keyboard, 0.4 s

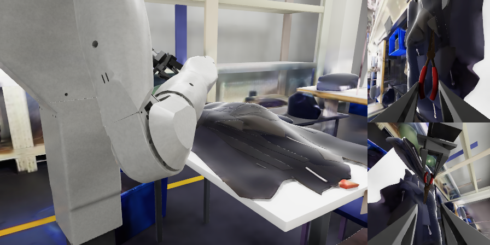R 13 107 1019, -20 19 96, 48 -84 27, 39. L -31 121 1145, 76 63 -15, -64 69 -34, 33. Camera 359, 0 26 96, 100 0 0

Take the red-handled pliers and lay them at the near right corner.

R> a1 w2 L> f1 w1 x33
